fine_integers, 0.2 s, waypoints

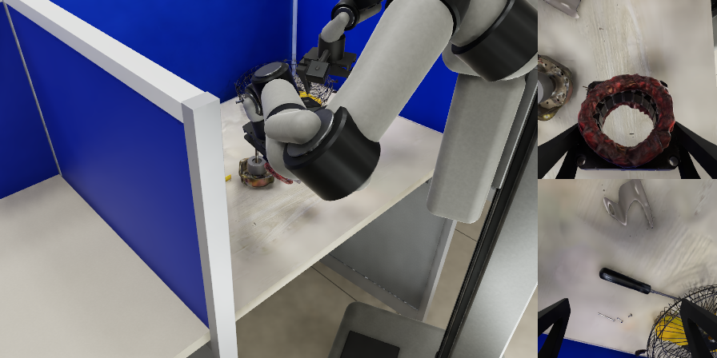R 307 -170 172, 0 0 -100, 100 4 0, 89. L 318 71 129, -15 -22 -96, -85 53 1, 70. Camera 0 807 715, 33 -71 -62, -91 -42 0
30666,-17025,17158,-21800,-22602,-10,8883,31847,7100,12869,13998,-25319,1821,7007

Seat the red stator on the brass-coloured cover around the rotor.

30490,-16922,17059,-21807,-22598,-5,8883,32729,6471,13542,15244,-23590,2895,2887
